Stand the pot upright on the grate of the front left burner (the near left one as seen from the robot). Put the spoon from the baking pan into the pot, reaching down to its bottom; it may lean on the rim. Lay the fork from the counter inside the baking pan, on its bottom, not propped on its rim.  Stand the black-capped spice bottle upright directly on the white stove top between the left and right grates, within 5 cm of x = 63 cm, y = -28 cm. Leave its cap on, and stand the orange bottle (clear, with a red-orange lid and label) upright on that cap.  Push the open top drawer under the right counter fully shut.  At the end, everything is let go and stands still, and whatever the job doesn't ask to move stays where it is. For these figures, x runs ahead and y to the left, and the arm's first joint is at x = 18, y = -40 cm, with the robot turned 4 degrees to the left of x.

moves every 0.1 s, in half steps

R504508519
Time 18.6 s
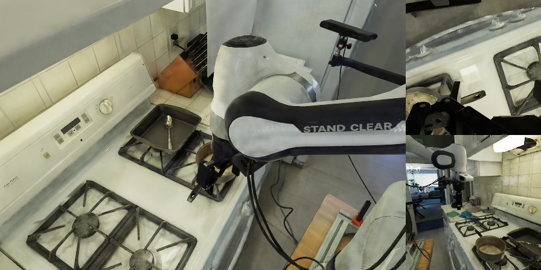C547 R514638335495599489426489434089e615544280

R506514538500496502500
R515530585500492502500
R521544625499488504500
R527558655499484504500
R526562669499482504500
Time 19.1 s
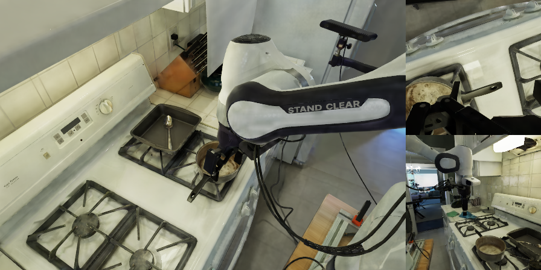C547 R518645351493599488429487431089e610542285

R523562674499482504500
R520562678500482502500
R518562679500480502500
R517564681500480502500
R516572677500480502490
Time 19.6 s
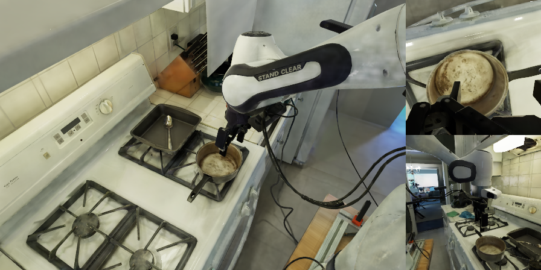C547 R524656381491599487436484424087e595540303

R516580671500480502490
R508582647499482504469
R504582628499484504476
R498566598499488504469
R495550574499490504478
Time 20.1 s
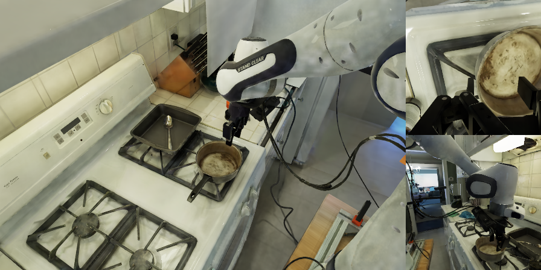C547 R528671403492599485443483419053e580544321

R492526549501492504487
R491508533501494504500
R491498523
R494492517
R495492513
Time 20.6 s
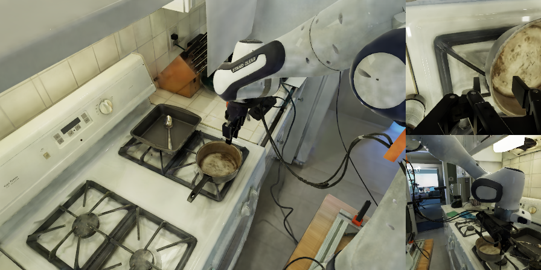C547 R527674407492599485445483418045e577546325

R498494512
R498496510
R501498506
R499502504
hold
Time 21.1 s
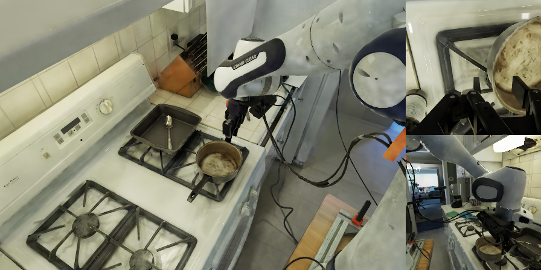C547 R527673409490598486446483418045e577547325

hold
hold
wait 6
R498514491
R497530487
R495548485
